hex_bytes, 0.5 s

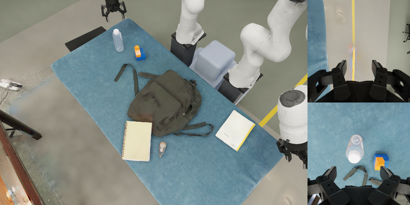R -236 848 1016, 5 97 -23, 96 2 27, 85. L 574 808 153, 41 79 -46, 52 -61 -59, 50. Camera 1093, 0 89 46, 100 0 0

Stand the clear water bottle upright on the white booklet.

8277E37FE7EF7F980D0007FE8057FE8008008006AA
